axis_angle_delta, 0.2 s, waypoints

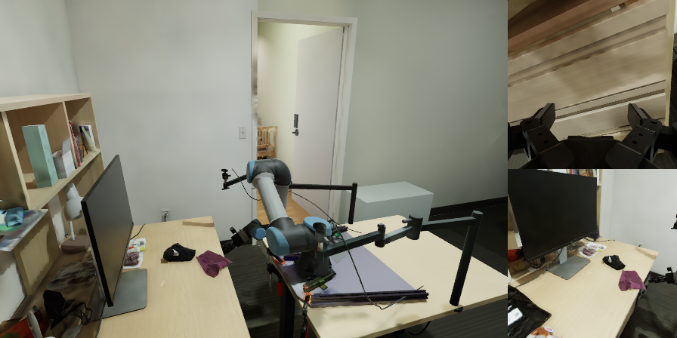R 339 -505 -162, 87 12 -48, -8 -92 -38, 85. Camera 556 931 813, -27 -91 -30, -96 29 0

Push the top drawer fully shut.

done
